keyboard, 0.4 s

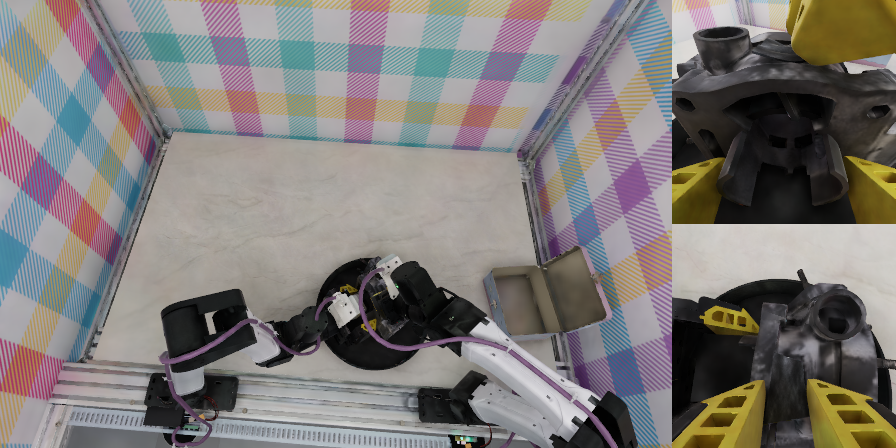R 120 863 296, -36 79 49, 84 5 55, 26. L 76 933 287, 81 32 48, 51 2 -86, 75. Camera 1000, 1 88 48, 100 -1 0

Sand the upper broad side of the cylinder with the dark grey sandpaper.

R> d14 f1 w8 x5 L> x5
